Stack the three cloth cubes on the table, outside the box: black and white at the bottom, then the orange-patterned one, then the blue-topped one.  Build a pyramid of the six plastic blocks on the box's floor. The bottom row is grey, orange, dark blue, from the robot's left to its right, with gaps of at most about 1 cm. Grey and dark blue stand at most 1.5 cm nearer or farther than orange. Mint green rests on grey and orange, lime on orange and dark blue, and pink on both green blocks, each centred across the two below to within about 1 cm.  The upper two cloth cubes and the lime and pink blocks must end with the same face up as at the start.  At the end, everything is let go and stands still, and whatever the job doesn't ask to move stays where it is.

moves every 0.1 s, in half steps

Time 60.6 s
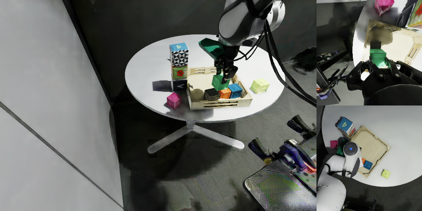C545 R558615390499600499477500597049e599474310

R498502509
R501502506
hold
hold
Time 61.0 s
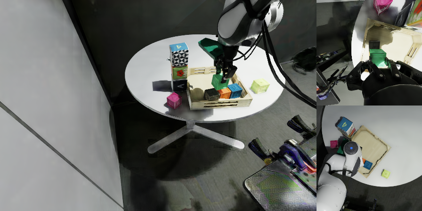C545 R558615392499600500478500597049e598475311

R498500496
R498498496
hold
hold
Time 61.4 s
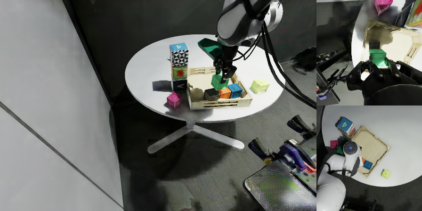C545 R558615392500600500477500597049e598475310

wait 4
R500512497
R500524497
R498536499
R497546500
R493542502
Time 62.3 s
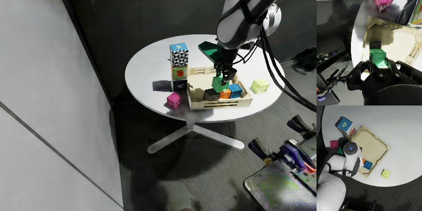C545 R559619391501600500478500597049e597476312

R490536503
R489520501
R489506501
R489500501
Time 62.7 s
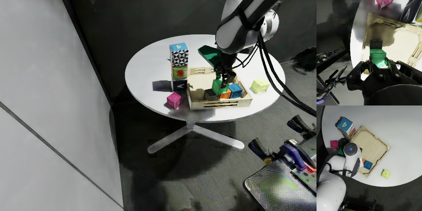C545 R559622391502600500478500597049e595478313

R489500501
R488500499
R490500500
R490500500
R494500501
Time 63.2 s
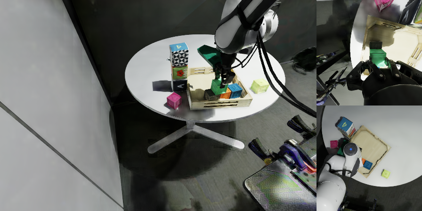C545 R558622391500600500478500598049e595478313

hold
hold
hold
R500500500500498500526
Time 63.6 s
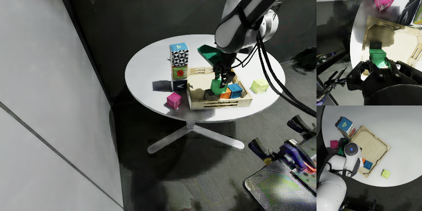C545 R558622391499600500478500597049e596478313

R500500500500498500526
R498500499500500500526
R500500500500500500520
R502480497500500500511
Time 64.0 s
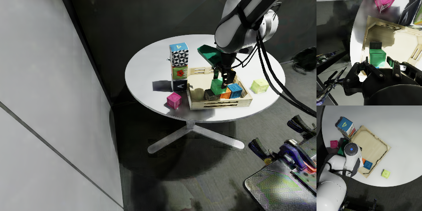C545 R558622391499600500477500597073e596478313

R505460494
R531426496498502499500
R558396497
R613418508498506496500
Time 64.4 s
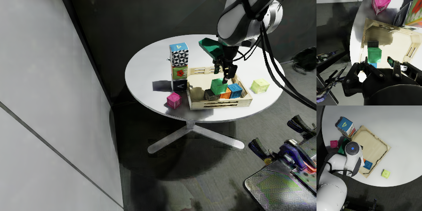C545 R559614394498600501478498598075e599475311

R656452518497510495500
R686496519497510495500
R697528517495510493500
R693544516497510495500
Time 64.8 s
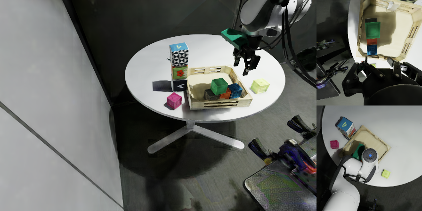C545 R585612400499600500484500599075e608472312

R682550521498512499500
R659556521498510499500
R642560523500510497500
R602556516500506497500
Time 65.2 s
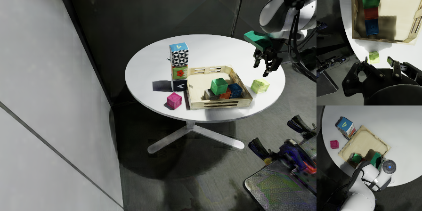C545 R610619403499600500490500599075e613474318

R565550511
R528534507
R505520507
R495510506
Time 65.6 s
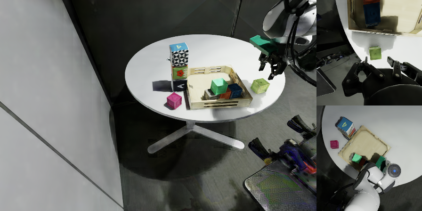C545 R616624404500600499491500600075e614476322

R496504505
R499502504
hold
hold
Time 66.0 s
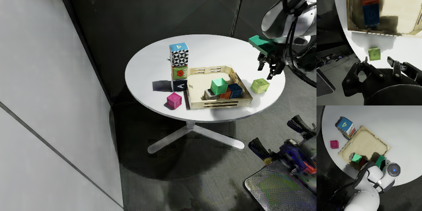C545 R616624405500600500490500600075e613477322

hold
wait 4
R502502497500492500500
R502506497500484500500
R504508495500478500500
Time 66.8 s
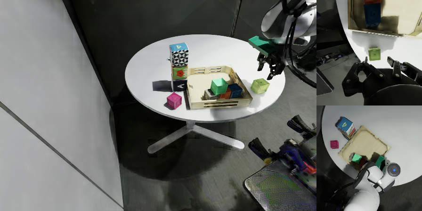C545 R616624405500600500486500599075e613477322

R504510495500474500500
R502524497500482500500
R501536498500488500500
R500550500500494500500
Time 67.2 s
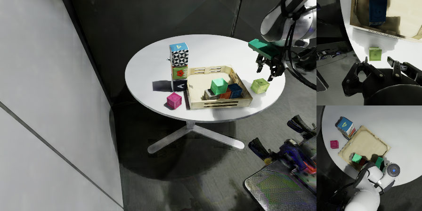C545 R616627404500600500478500598075e613478324

R498558503
R496558505
R498554506
R498542506
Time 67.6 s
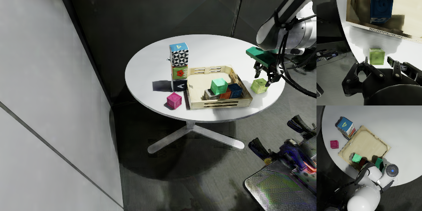C545 R616635404501600500477501597075e612483328

R498530506
R496512502
R495498496
R495492496
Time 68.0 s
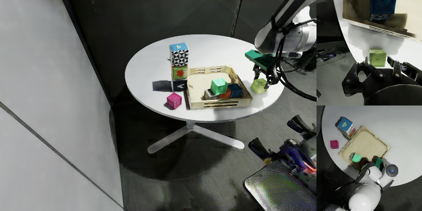C545 R617638404501600499477501597075e612485330

R495492496
R495492496
R495492496
R495492496
R495492496
R497492495
R498492496
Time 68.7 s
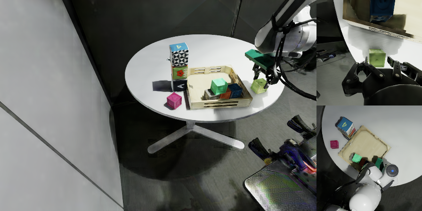C545 R616638405500600500477500597075e612485330

R499494494
R501496493
R500498490
R501500493
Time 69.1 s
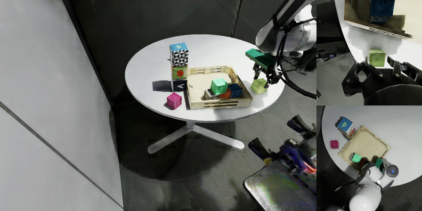C545 R616637404500600500477500597075e613484330

hold
hold
hold
hold
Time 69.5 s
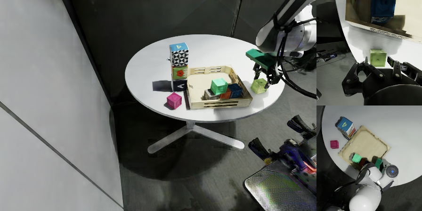C545 R616637403500600500477500597075e613484329

R500500503500500500460
R500500503500500500460
R500500503500500500460
R500500503500500500460
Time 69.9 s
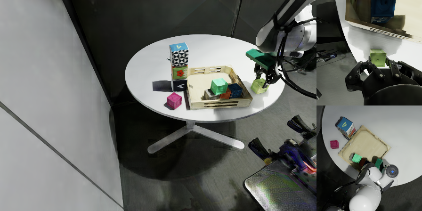C545 R616637403500600500477500597051e613484329

R500500503500500500460
R502502501500500500460
R501486496500500500460
R502470491500500500460
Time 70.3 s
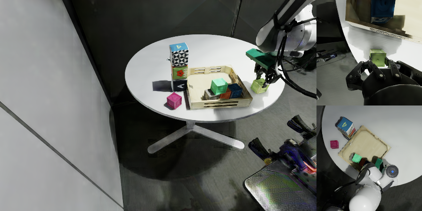C545 R616636404500600500477500597049e613483328

R490426484
R481384475
R449358465
R422346457
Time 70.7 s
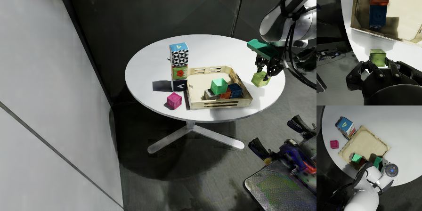C545 R612623404499600501475498597049e613476321

R390362449
R372384446
R361412447495504496490
R360434451497504495490
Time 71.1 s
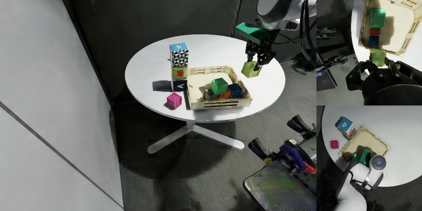C545 R591605398497600501475498597049e613467308

R375462465497506495490
R387482482497506495490
R425506495498506493490
R459522504498506493490
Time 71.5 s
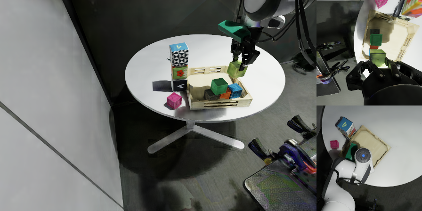C545 R573602393496600501475498597049e610466304

R487526507496504492490
R499522512498504493490
R500514513498504493490
R500508513499504494490
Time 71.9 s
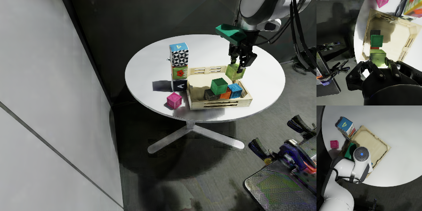C545 R573604393498600500475499597049e609468305

R499506512499504494490
R500506510499504494490
R501506508499504494490
R501506506
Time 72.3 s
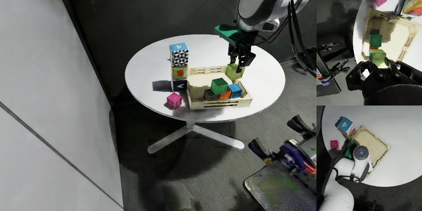C545 R572604394499600500477499597049e608468306

R500504503
hold
hold
hold
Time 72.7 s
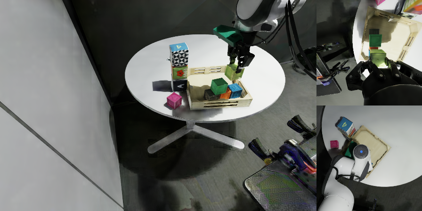C545 R572605395500600500477500597049e607469307

hold
hold
R501498498
R503498500
R504498498
R502498497
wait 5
R500514497
R497530498
R497550500
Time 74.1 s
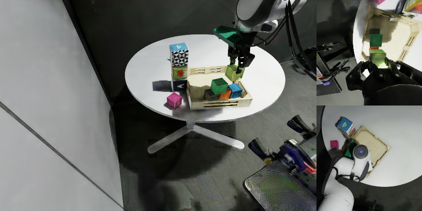C545 R573606394501600499477501597049e607469307

R493566505
R491576508
R487580510
R486576512
